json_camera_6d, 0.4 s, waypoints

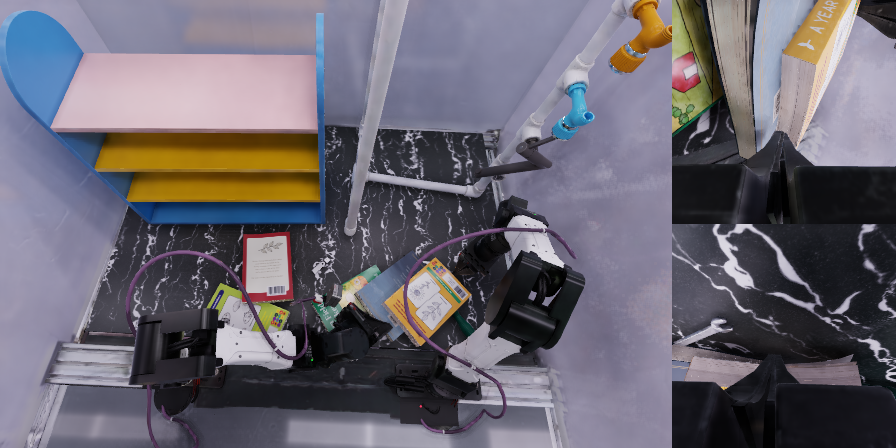R 323 124 913, -20 42 88, 66 72 -20, 0. L 118 241 814, 66 -25 71, 42 -66 -62, 0. Camera 903, 2 -44 -90
{"right": {"position": [0.323, 0.124, 0.913], "rotation": [0.723, -0.545, 0.424, 0.661, 0.723, -0.198], "gripper": 0.000}, "left": {"position": [0.118, 0.241, 0.814], "rotation": [-0.628, -0.704, 0.331, 0.415, -0.664, -0.622], "gripper": 0.000}}

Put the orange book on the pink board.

{"right": {"position": [0.322, 0.131, 0.931], "rotation": [0.730, -0.538, 0.423, 0.655, 0.727, -0.205], "gripper": 0.000}, "left": {"position": [0.121, 0.239, 0.825], "rotation": [-0.620, -0.711, 0.332, 0.409, -0.654, -0.636], "gripper": 0.000}}
